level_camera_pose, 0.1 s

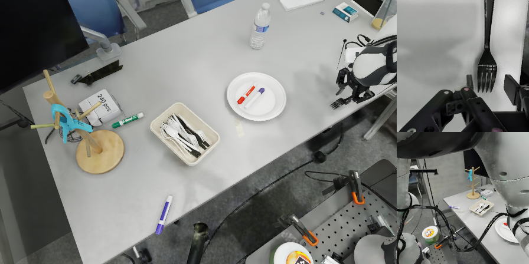R 535 782 538, 0 100 -1, 49 -1 -87, 45. Camera 827, 0 89 45, 100 0 0
R634696384500600499549499413045

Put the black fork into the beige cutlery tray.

R634696384500600500549500413045
